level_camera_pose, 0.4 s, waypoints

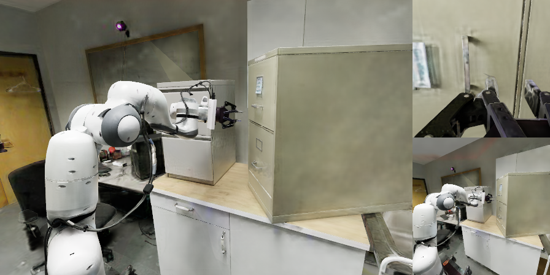R 166 151 997, 98 14 11, -14 99 0, 39. Camera 640, -1 24 97, 100 5 0
R541538499598514511486599500039

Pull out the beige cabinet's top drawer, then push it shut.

R547527499599513510488599499039
